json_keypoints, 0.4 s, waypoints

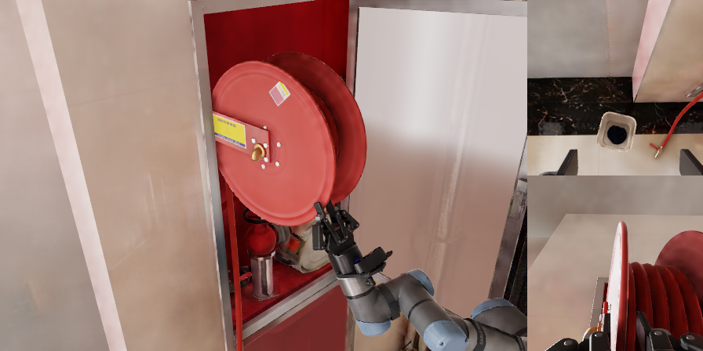R 328 -184 1547, 51 5 86, -1 -100 6, 26. L 366 344 1039, 45 -1 -89, -2 -100 0, 87. Camera -286 477 2069, 70 -56 -44, -64 -77 -4
{"right": {"points": [266.5, -190.5, 1444.0, 327.7, -161.4, 1545.7, 327.5, -207.4, 1548.5]}, "left": {"points": [312.1, 345.6, 1146.0, 365.4, 290.8, 1039.0, 367.5, 398.2, 1038.9]}}

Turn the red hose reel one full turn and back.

{"right": {"points": [442.8, -176.4, 1320.4, 493.3, -148.6, 1427.9, 492.8, -193.3, 1430.5]}}
